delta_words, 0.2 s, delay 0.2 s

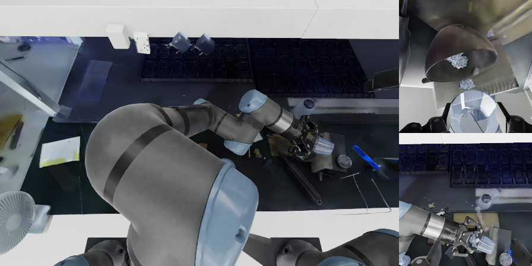R 375 292 238, -1 89 46, 100 1 2, 88. L 413 604 235, 84 47 -27, 42 -26 87, 60. Camera 691, 1 91 42, 100 -1 0

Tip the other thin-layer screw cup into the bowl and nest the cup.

L left 2 away 3 tipnear 14 cw 5 tipright 6 close 30
